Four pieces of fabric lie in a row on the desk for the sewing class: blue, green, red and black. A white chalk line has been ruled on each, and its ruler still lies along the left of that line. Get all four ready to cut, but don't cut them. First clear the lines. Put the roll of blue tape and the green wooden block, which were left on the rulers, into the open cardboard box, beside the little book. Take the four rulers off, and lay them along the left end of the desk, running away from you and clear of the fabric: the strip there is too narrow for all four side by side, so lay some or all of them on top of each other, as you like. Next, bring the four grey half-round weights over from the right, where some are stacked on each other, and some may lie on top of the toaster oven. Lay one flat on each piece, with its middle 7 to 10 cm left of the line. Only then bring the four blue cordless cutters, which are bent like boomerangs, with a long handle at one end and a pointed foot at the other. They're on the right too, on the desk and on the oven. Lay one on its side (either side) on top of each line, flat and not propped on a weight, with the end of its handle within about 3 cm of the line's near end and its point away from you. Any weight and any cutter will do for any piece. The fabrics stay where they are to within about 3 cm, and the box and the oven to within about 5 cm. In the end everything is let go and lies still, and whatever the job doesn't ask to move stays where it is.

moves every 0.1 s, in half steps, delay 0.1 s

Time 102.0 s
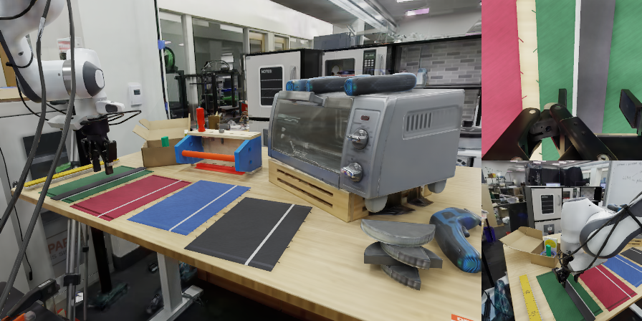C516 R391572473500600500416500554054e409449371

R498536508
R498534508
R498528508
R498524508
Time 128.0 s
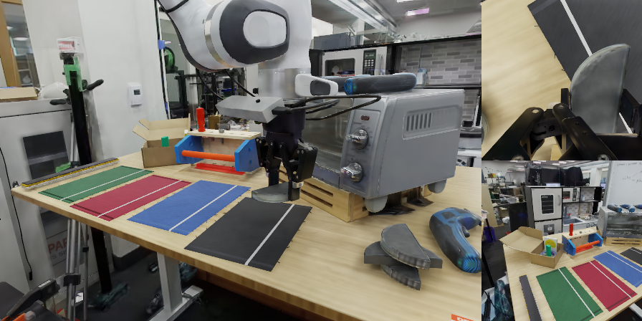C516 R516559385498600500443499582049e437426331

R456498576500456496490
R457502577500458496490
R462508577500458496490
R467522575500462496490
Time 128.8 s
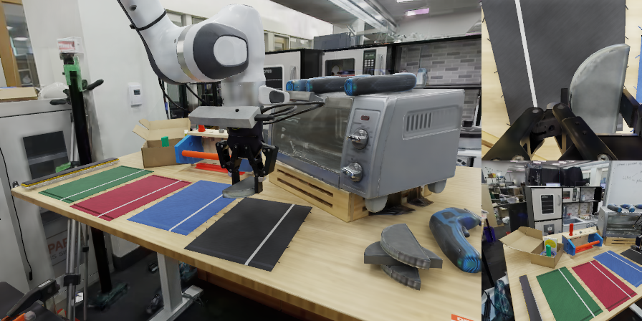C516 R500565405499600500416499554049e435428338

R507540533501484498490
R507532529501488498490
R509528525501492498490
R511522522
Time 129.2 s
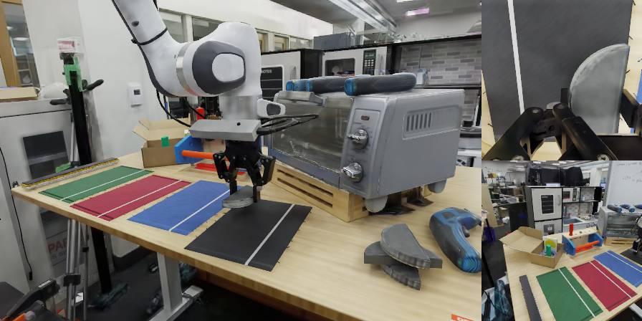C516 R498571407499600499412500547049e437430343

R514518521
R513514518
R513510518
R513508518
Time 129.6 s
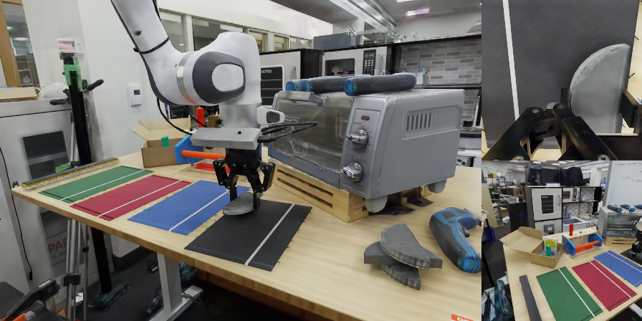C516 R498575408500600499411500546049e438432345

R513508518
R514508516
R514508516
R512504515
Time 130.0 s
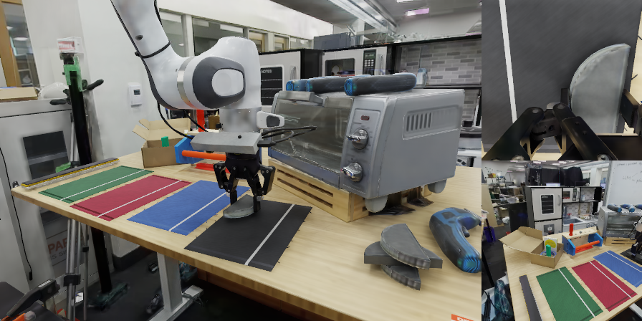C516 R498577408500600499411500546049e438433347

R512500515
R512496515
R512494515
R512494515
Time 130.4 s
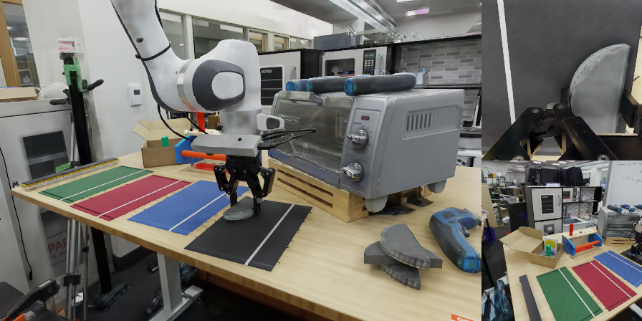C516 R498578408500600499411500546049e438433347

R511496513
R509498509
R505500503
hold
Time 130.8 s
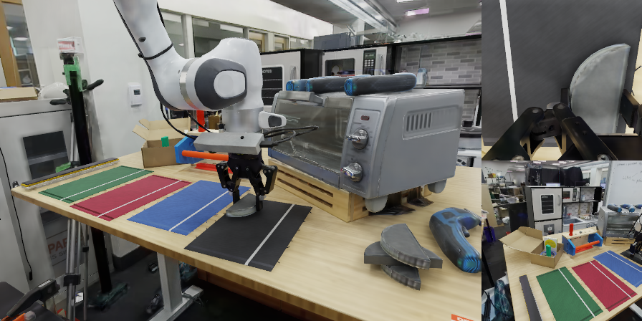C516 R500577410500600500411500546049e439434348

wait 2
R496498498
R496498498
R496498498
R496498498
R496498498
R496498498
R496498498500500500518
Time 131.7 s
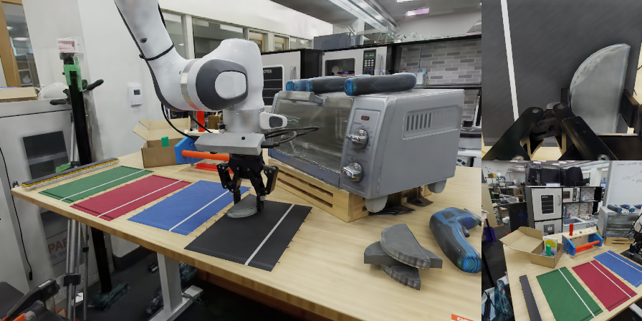C516 R500577410500600500411500546049e439434348

R496498498500500500518
R498498499500500500518
R497498496500500500511
R497502494
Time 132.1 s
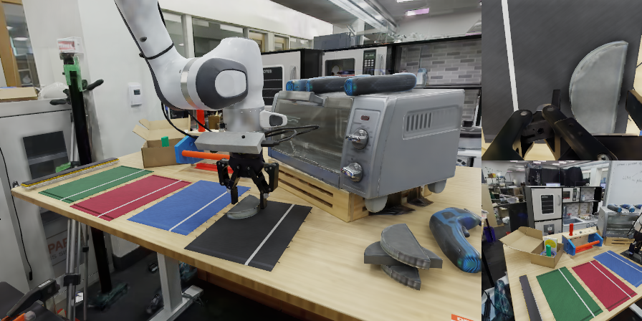C516 R501577411501600500411500546066e439434348

R495506493
R495506493
R495506493
R497506494
R497504496
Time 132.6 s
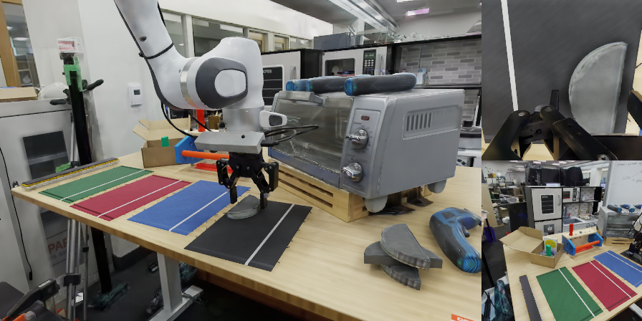C516 R500577410500600500411500546067e439434348

hold
hold
R502472501
R503442499
R508418489500496500500
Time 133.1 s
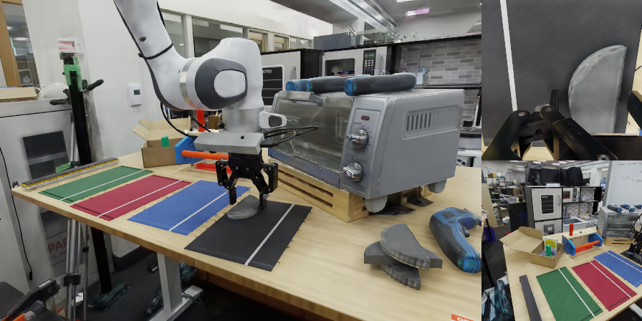C516 R500576410500600500411500546067e438433347

R517402475
R530408455498494499500
R541422438498492499500
R547446423498490499504
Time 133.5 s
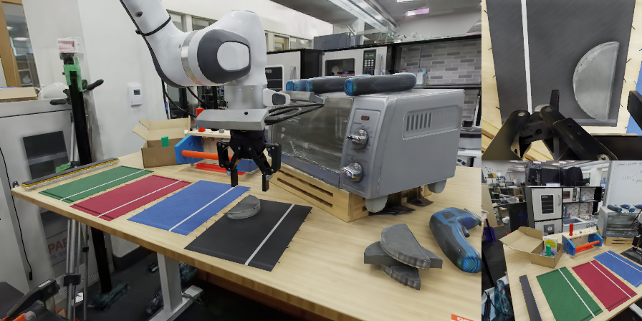C516 R501566409499600501411499545067e436429341

R552464414498490499500
R551476412496490498500
R553480412496488498500
R553480417496488498500
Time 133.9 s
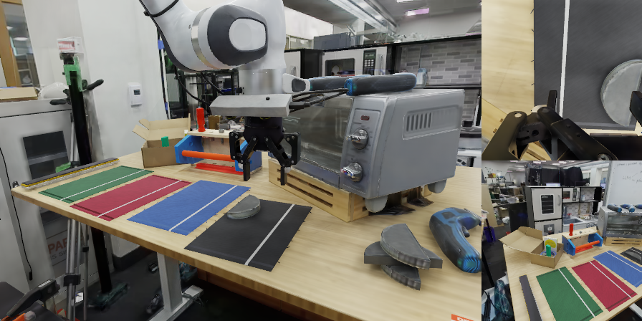C516 R509559398499600501409499541072e436426334

R553478417498488499500
R556478419498488499500
R556478419499488497500
R559478422499488497500
